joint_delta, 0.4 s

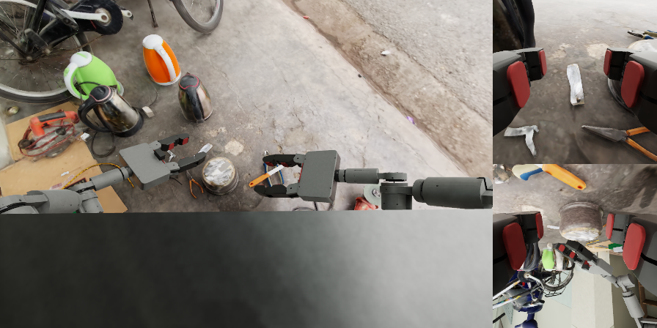R joints 132 -59 -20 61 21 24 25, 485 -76 119, 24 78 -58, -96 30 1, 106. L joints -105 -81 143 -7 7 -54 -21, 633 225 85, 58 -67 -46, -77 -64 -4, 106. Torso joints 84. Base. Camera 139 1 1001, 41 -1 -91, -1 -100 0

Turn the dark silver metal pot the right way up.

R496476471437507550503500 L510515494474512501501499 T516 B500500500
